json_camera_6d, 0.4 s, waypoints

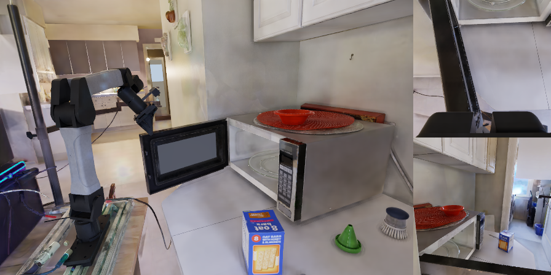R -235 -19 904, 60 68 41, 34 25 -91, 0. Camera 519, -5 -96 -27
{"arm": {"position": [-0.235, -0.019, 0.904], "rotation": [0.721, -0.688, 0.077, 0.337, 0.252, -0.907], "gripper": 0.000}}

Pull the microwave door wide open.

{"arm": {"position": [-0.245, -0.029, 0.917], "rotation": [0.710, -0.701, 0.066, 0.310, 0.227, -0.923], "gripper": 0.000}}
